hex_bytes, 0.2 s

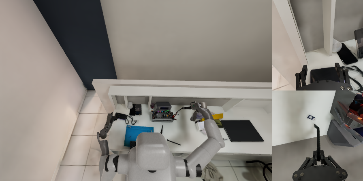R 530 1075 587, -31 86 40, -95 -29 -9, 9. L -245 1072 520, 27 28 92, 96 3 -29, 72. Camera 1228, -1 78 62, 100 1 0

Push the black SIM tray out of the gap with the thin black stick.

8637F97457B17B5920FFF800800800800800800000
